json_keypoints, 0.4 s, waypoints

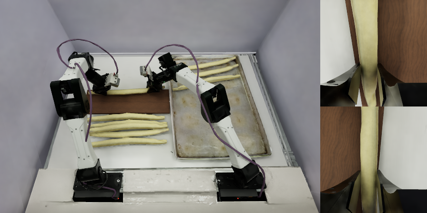R 467 103 46, -5 83 -56, 99 11 8, 27. L 458 326 39, 3 -48 -88, -100 4 -6, 27. Camera -109 45 859, 50 -1 -87, -1 -100 1
{"right": {"points": [473.0, 3.0, 112.5, 444.3, 100.1, 43.9, 490.6, 105.2, 47.7]}, "left": {"points": [453.9, 383.8, 143.8, 434.4, 327.1, 37.2, 481.8, 325.2, 40.1]}}

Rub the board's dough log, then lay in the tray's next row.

{"right": {"points": [432.9, 3.8, 119.2, 411.2, 102.2, 52.2, 443.0, 105.6, 54.5]}, "left": {"points": [416.0, 383.2, 149.1, 405.2, 327.3, 42.2, 437.2, 326.0, 44.5]}}
